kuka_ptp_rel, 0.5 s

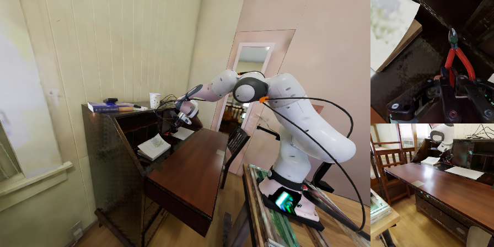R joints 10 45 -31 -94 69 135 79, 731 -135 50, 39 30 -87, 65 -76 3, 10. Camera 348 584 438, 32 -89 -32, -91 -39 16

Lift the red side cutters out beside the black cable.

PTP_REL {A1 3.60, A2 -10.54, A3 -5.88, A4 -5.93, A5 -7.44, A6 -1.08, A7 6.52}
GRIP(0.0)
